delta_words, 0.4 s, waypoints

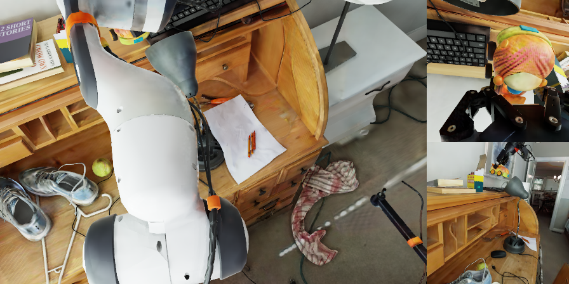R -216 610 695, -36 83 43, -77 0 -64, 69. Camera 1311, 0 87 49, 100 0 0

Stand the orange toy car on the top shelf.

R left 24 down 45 away 34 tipnear 3 cw 2 tipright 1 close 40
